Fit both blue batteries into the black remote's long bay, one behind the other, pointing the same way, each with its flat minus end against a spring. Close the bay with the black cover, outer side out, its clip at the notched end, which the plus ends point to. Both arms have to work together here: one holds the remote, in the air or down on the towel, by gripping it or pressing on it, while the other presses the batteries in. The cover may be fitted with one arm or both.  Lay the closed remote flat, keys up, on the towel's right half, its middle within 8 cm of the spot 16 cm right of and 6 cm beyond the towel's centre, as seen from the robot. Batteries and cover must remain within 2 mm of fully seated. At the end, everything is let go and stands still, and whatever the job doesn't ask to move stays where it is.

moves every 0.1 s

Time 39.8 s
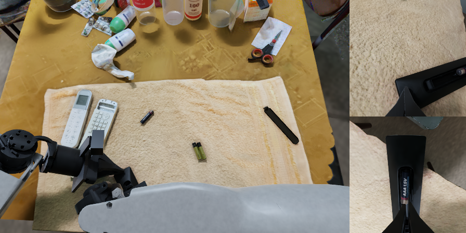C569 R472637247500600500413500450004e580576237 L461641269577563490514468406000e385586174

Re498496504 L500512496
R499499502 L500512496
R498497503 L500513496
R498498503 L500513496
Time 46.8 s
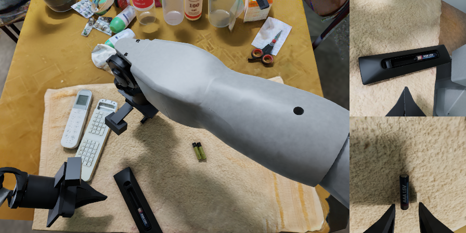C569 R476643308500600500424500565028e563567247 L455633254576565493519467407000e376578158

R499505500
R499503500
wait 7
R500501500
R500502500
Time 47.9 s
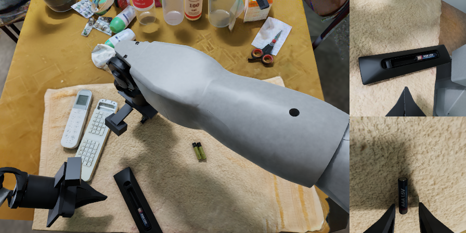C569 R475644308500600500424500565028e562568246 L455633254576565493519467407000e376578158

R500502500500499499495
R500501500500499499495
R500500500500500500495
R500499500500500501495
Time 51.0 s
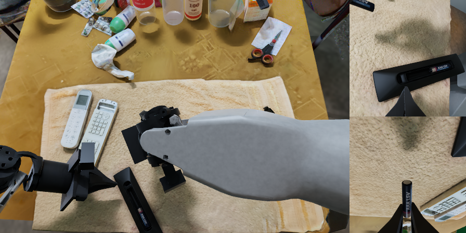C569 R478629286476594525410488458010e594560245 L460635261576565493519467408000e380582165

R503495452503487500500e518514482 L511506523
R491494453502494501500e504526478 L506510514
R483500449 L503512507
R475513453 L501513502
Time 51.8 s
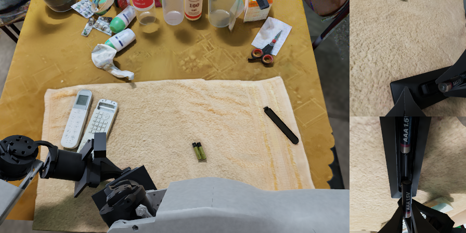C569 R465633260473593525416489447010e588575234 L463640268576565493520467408000e385586171

R498507497 L500511500
Re499508492 L500510499
R500499502e499507493 L500508499
L499508498
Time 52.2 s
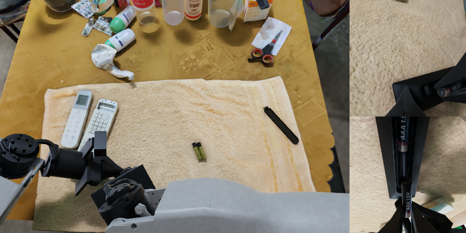C569 R464635260473593525416489447010e587577232 L463641269577564493519467407000e386587172

R501504496 L499508498
L499508498
R499498503 L499508498
R500499502 L499507498
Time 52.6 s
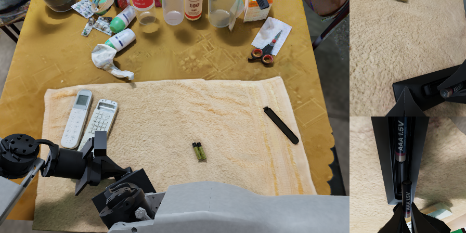C569 R464636259473593524416489447010e587578232 L463641269577564493519467407000e386587172

L499507498
L499507498
L499507498
L499507498
L499507498
R503501500 L499508498
R506503500 L499510498
R505503501 L499510498
R504502501 L499509498
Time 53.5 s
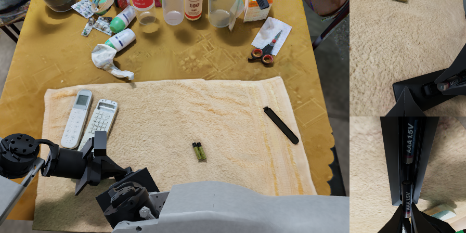C569 R466636260474593524415490448010e588578231 L463641269577563493518467407000e386587172

Re500503496 L499509498
Re499503497 L499509498
L499509498
L499509498
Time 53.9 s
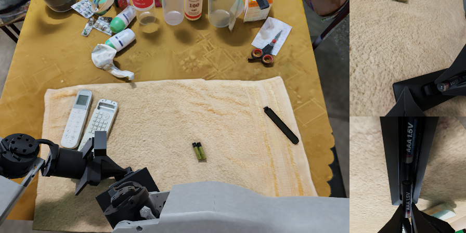C569 R466636260473593524416490447010e588579231 L463641269577563493518467407000e386587172

L499509498
L499509498
L499509498
R500503499 L499509498
R499506498 L499509498
R500508498 L499509498
R500510497 L499509498
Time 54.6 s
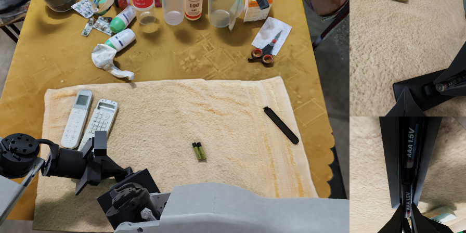C569 R466638260473593524416490447010e588579230 L463641269577563493518467407000e386587172

R501509498e499508491 L499509498
R501508498e499509490 L499509498
R501506496499501500514 L499509497
R501503499499501499509 L499509497
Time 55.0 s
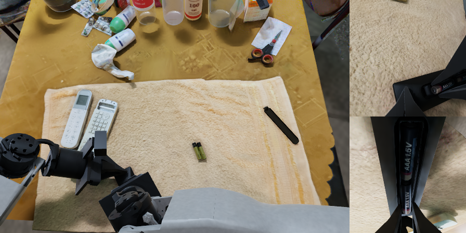C569 R466640258473593524416489448016e588581227 L463641269577563493518467407000e386587172

R500501500499500499505 L499509497
L499509498
L499509498
L498509497
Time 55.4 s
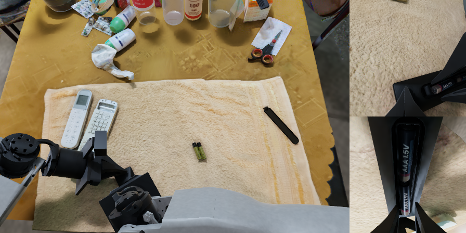C569 R466641258473593523416488448019e587581228 L463641269577563493518467407000e386587172

R500496502493499498500 L498509497
R500490503486499497500 L499509497
R499488504484499495500 L498509497
R496485506486499494500e484481526 L498509497
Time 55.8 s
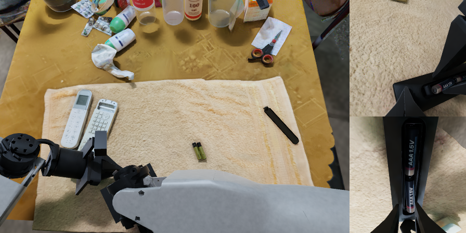C569 R468639258479598505415484450019e585579231 L463641269577563493518467407000e386587172

R492488502488499495495e482479527 L498509498
R492489504491499495495 L498509497
R495497504494499496495 L498509497
R496505499496499498495 L498509497
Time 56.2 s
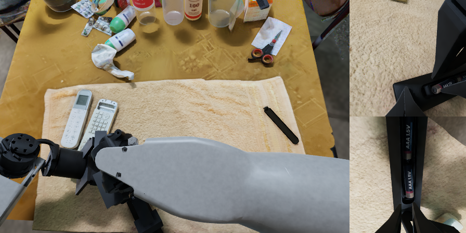C569 R467636261485599494414484452013e580574238 L463641269577563493518468407000e386587172

R498505496498500500495e497493507 L498509497
R497502496e499493506 L498509497
R497498499 L498509497
R497494504 L498509497
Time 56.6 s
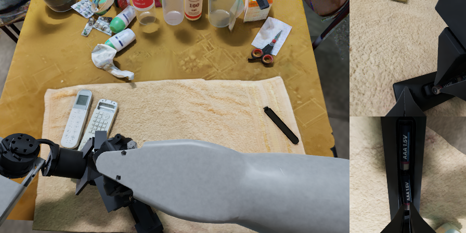C569 R467638259486599491414483452006e580573240 L463641269577563493518468407000e386587172

R498497501 L498509497
R498498499 L498509497
R498499499 L498509497
L498509497
R499503500500500500495 L499510497
R499507500500500500495 L498512497
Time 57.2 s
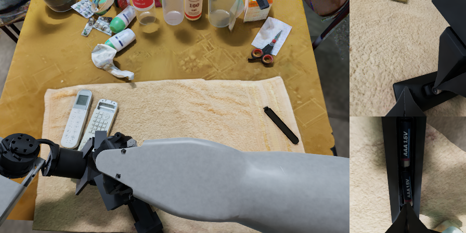C569 R467638259485599491414483452000e580572240 L463641269577563493518468407000e386587172

R500509498 L498512497
R502510497 L498511497
R504510493e503499500 L498511497
R506509491e505498500 L498511497
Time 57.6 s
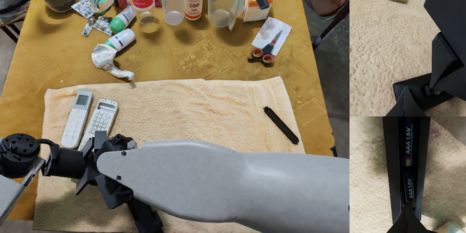C569 R467639260485599493414483452000e580572240 L463641269577563493518468407000e386587172

R507508488 L498511497
R509510485 L498511497
R510510483 L498511497
R507507485 L498511497
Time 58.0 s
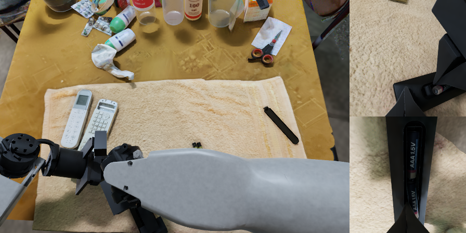C569 R469641258485599494414484452000e582572239 L463641269577563493518468407000e386587172

R506507487 L498511497
R505507490 L498511497
R502501492 L498511497
R500495494 L498511497
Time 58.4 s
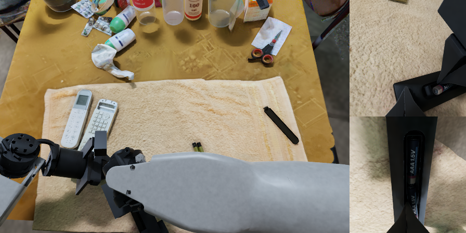C569 R470641256485599493414484452000e583572239 L463641269577563493518468407000e386587172

R497490497 L498511497
R494486502 L498511497
R492484506 L498511497
R490481510 L498511497
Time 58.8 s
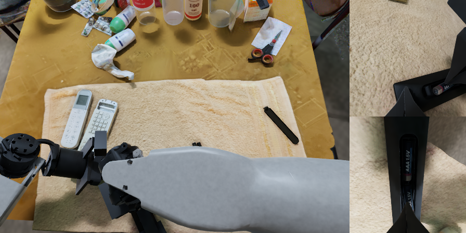C569 R469637256485599491414483453000e583571240 L463641269577563493518468407000e386587172

R492487507 L498511497
R496494502 L498511497
L498511497
R500502498 L498511497
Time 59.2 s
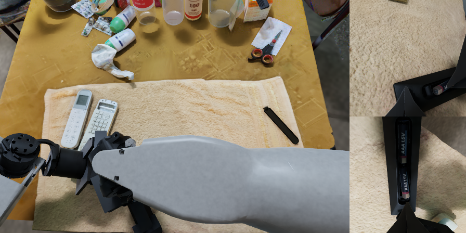C569 R467634258484598492414483452000e581569242 L463641269577563493518468407000e386587172

R500502498 L498511497
R500501498 L498511497
L498511497
L498511497
L498511497
R498503502499500503507 L498511497
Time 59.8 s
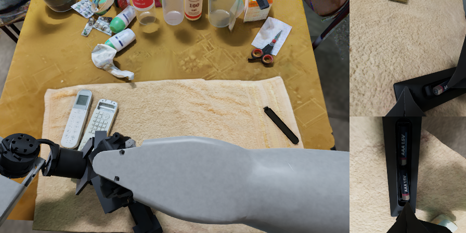C569 R467634258484598492414482452000e581570242 L463641269577563493518468407000e386587172

R496505505499500506507 L498511497
R499508504498501504507 L498511497
R503510503498501500505 L498511497
R504507503 L498511497
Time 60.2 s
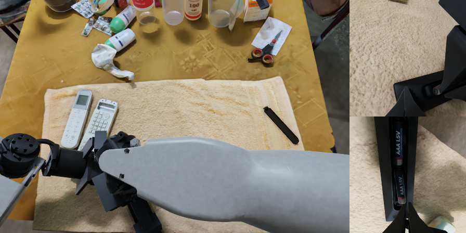C569 R465637259480597489415478452003e581571240 L463641269577563493518468407000e386587172

R502502502e500496503 L498511497
Re501496503 L498511497
L498511497
R500498503 L498511497
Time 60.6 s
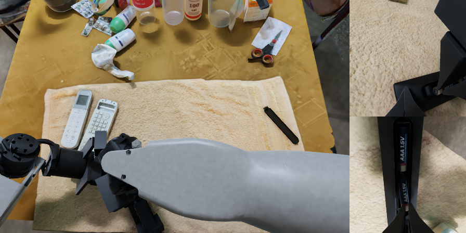C569 R466639257482598488415478452004e581571240 L463641269577563493518468407000e386587172

R500498503 L498511497
R500499502 L498511497
L498511497
L498511497
L498511497
R501503501 L498511497
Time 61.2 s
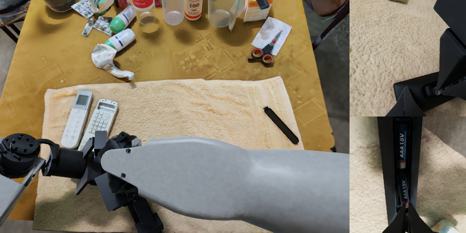C569 R466638258481598489415478452004e581571241 L463641269577563493518468407000e386587172

R501506503 L498511497
R503510502 L498511497
R504512500 L498511497
R504511497 L498511497
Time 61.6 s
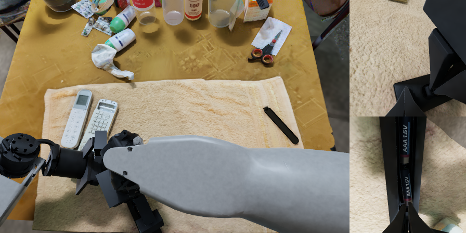C569 R466639260480597490415478453004e582571241 L463641269577563493518468407000e386587172

R506511495 L498511497
R508511492 L498511497
R510512488 L498511497
R512513485 L498511497
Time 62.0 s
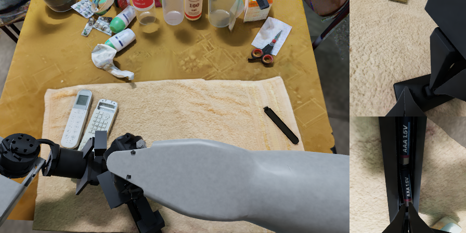C569 R466639260478597491415477453004e583571240 L463641269577563493518468407000e386587172

R513514482 L498511497
R513514481497500498500 L498511497
R510510486 L498511497
R508508490 L498511497
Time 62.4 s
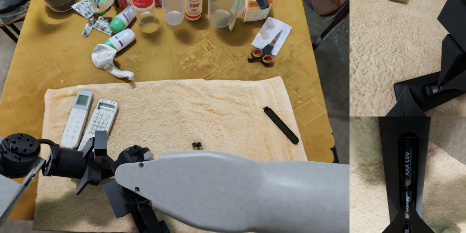C569 R469641255478597490415476453004e585573238 L463641269578563493518468407000e386587172

R507507492 L498511497
R504502495 L498511497
R501496498 L498511497
R498490502 L498511497
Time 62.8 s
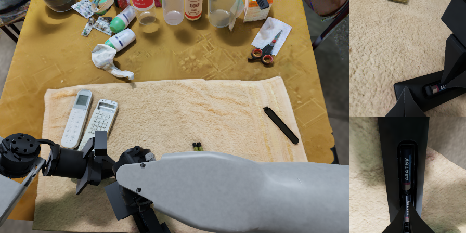C569 R469641254479597488414476454004e585572238 L463641269578563493518468407000e386587172

R495486505 L497511497
R493483509 L497511497
R490480511 L497511497
R492486507 L498511497
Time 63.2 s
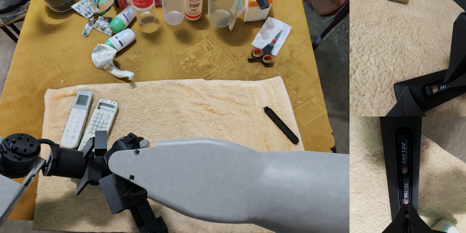C569 R468636257480597488414477454004e584570240 L463641269578563493518468407000e386587172

R496495502 L498511497
L497511497
R500502498 L497511497
R500502498 L497511497
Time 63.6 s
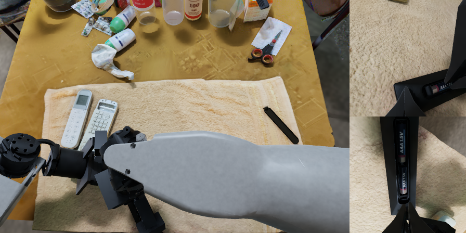C569 R467634259480597489414477454004e584569241 L463641269578563493518468407000e386587172

R500502497 L498511497
R500502497 L497511497
R499501498 L497511497
L497511497
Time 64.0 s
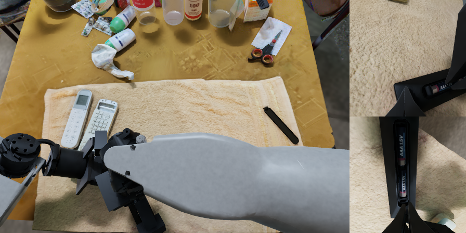C569 R467634258480597489414477454004e584569241 L463641269578563493518468407000e386587172

L497511497
L498511497
L498511497
L497511497
R521494513501500500526 L497511497
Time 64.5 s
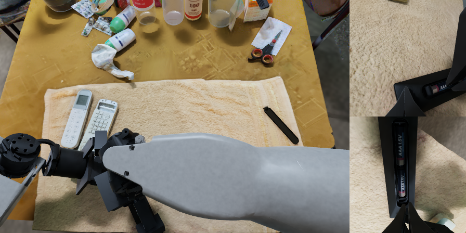C569 R467634258480597489415477453004e583569241 L463641269578563493518468407000e386587172

R542489525501500499526 L498511497
R559491534501501497523 L497511497
R566493544503503496509 L497511497
R563496538504502496505 L497511497
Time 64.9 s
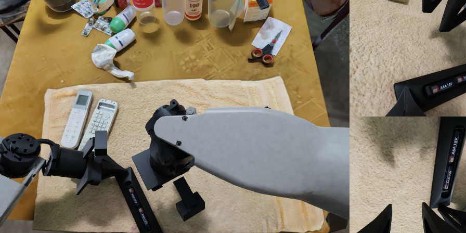C569 R485631267483598489414480453036e597564241 L463641269578563493518468407000e386587172

R560498532503501496500e541472499 L497511497
R559498530503501496500e538471499 L497511497
R561496533503501495500 L498511497
R561493537504502496500 L497511497
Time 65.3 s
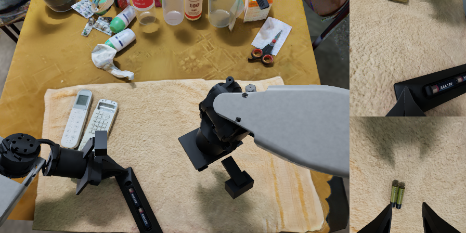C569 R509631278489599492413486452036e612554239 L463641269578563493518468407000e386587172

R561495535504502496500 L497511497
R562498532503502496500e531475492 L497511497
R562499531503502496500e529464499 L498511497
R562496534504502495500 L497511497
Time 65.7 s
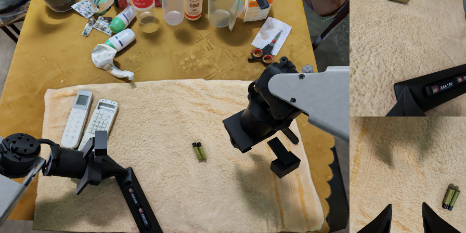C569 R532632286493600494412491453036e623544236 L463641269578563493518468407000e386587172

R561489541505502495500 L497511497
R557490540505501496500 L497511497
R556493537504501496500e514459505 L497511497
R543500530503501496500 L498511497
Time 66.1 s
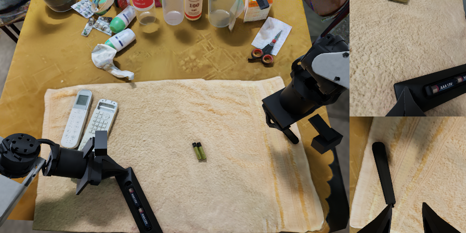C569 R552631298498600498412498453036e629530237 L463641269578563493518468407000e386587172

R529505524503502497500 L497511497
R508511511 L497511497
R497514500 L497511497
R494514497 L497511497
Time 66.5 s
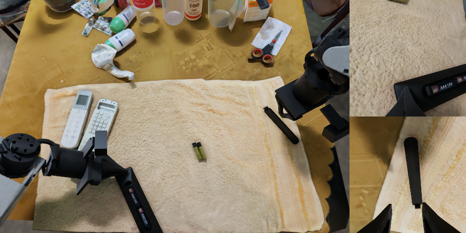C569 R558634303501600500411501455036e629529237 L463641269578563493518468407000e386587172

R495511499e497513498 L497511497
R499505501e500510497 L497511497
R500504499 L498511497
R502503498 L498511497
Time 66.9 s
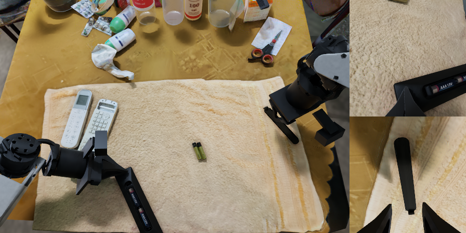C569 R556637302499600499411499454036e628533237 L463641269578563493518468407000e386587172

L497511497
L497511497
R502499500 L497511497
L497511497
L498511497
L497511497
R499509501 L497511497
R498517502 L497511497
R498519502 L497511497
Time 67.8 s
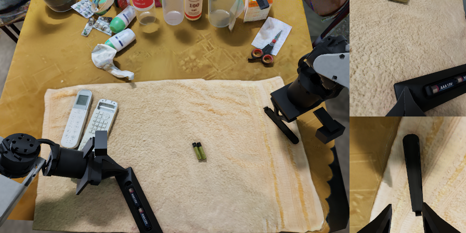C569 R558639304501600501411501455036e627534237 L463641269578563493518468407000e386587172

R493518498e494520496 L497511497
R493514497e496519495 L497511497
R496513496 L498511497
R500509496 L497511497
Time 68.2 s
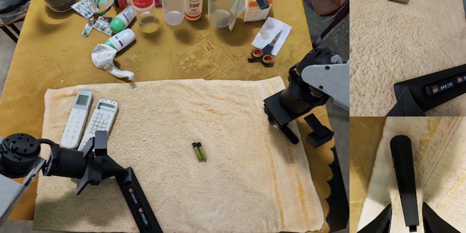C569 R556645303500600500411500454036e625539237 L463641269578563493518468407000e386587172

R499502500 L497511497
L497511497
L497511497
L497511497
L497511497
L498511497
L497511497
L497511497
R499499500 L497511497
R500499500501499500495 L497511497
R500500499501499500495 L497511497
R500500499500500500495 L497511497
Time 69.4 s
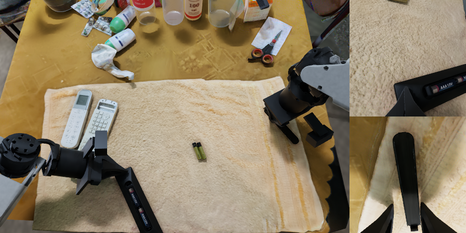C569 R556645303501600501411501454031e625539237 L464641269578563493518468407000e386587172

R500500498499500501495 L497511497
R500500499500500500495 L497511497
R501500499500500500495 L497511497
R501500499500500500495 L497511497
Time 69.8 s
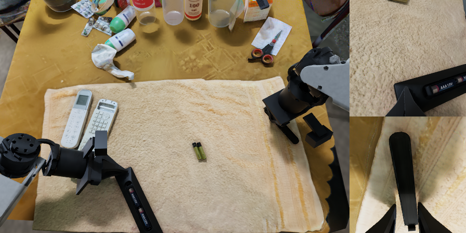C569 R555645303500600500411500454024e625539237 L464641269578563493518468407000e386587172

R501500500500500500495 L498511497
R500500501500500500495 L497511497
R500500500500500500495 L497511497
L498511497
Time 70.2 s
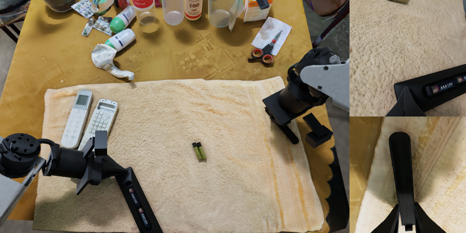C569 R555645303500600500411500454018e625539237 L464641269578563493518468407000e386587172

L497511497
L498511497
L498511497
R500500500500500500495 L497511497
R500500501500500500495 L497511497
R500499501500500500495 L497511497
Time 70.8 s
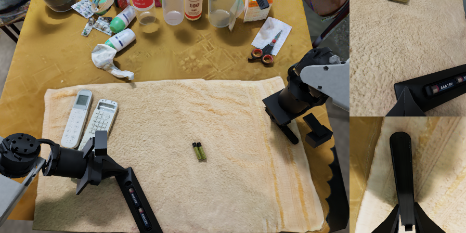C569 R555645303500600500411500454018e625539237 L464641269578563493518468407000e386587172

R500500500500500500508 L497511497
L497511497
R499487499 L496502498
R498473499499500502500 L494493499
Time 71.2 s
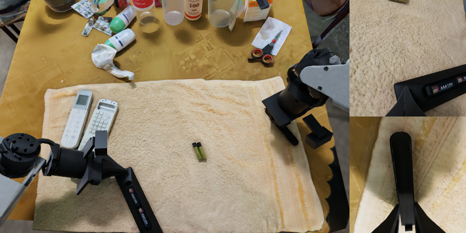C569 R555644302500600500411500454018e625539237 L464641269577563493519467407000e386587172

R490467496498502509500 L494481500501500502514
R486465498498505515500 L496471500502501500505
R479472491496507522500e521507477 L502467501510504498500
R475480482493508526500e521516472 L508469500517507496500
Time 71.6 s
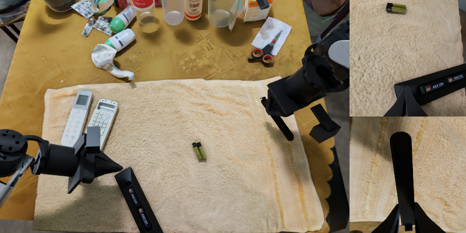C569 R545628302475597498412476459018e631534233 L463631270577564498517476404000e383585170

R473489472490508528500 L513475498524509493509
R475493469490508527500 L514482496527511492509
R475488475491508527500 L515484495528512492511
R471481480492508528500 L516482497529511492507
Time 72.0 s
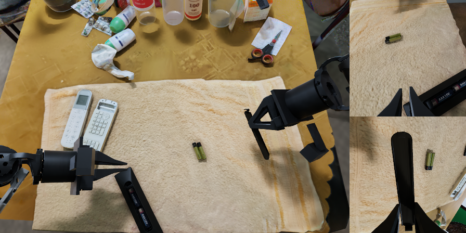C569 R534624292442581492423443471018e636540224 L467625270583555507503508400009e382584165

R471481480492508527500 L517480499530511492510
R471482480492508527500 L517481498529511492507
R471484477492507527500 L516482498529511492509
R471486476492507527500 L516481499529511492507
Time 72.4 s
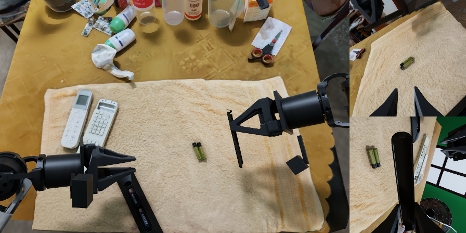C569 R519613286412547495454412485018e638546218 L474616270592537514491553416021e386587161

R470486476491508527500 L516481500529511492510
R470485477491508527500 L516481500530511492507
R470486480492507525500 L515481501530511492509
R469488481493505522500e487530488 L516482501529511492506
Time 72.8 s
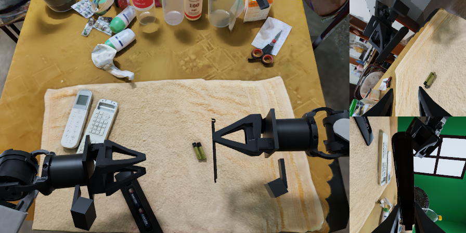C569 R509606279401512502488401497018e637554212 L481609269598518511490584447031e391590161

R470496485495503515500e485527494 L516480502529511491509e446460545
R473502489497502509500 L513481501530512493507e425440562
R484505493498500503500 L507481503534512495510e428437568
R494501500 L507478502539514493507e447450564
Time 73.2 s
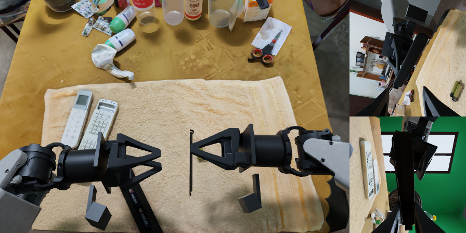C569 R500606274400500503500400501018e632561211 L488605270599508507495595469041e383584171

R499498503 L512481499536514493505e464462556
R501499503 L515487495531514494500e477472548
R500499502 L515493494523512496500e483478541
R500499502 L513496497515508497500e488482534
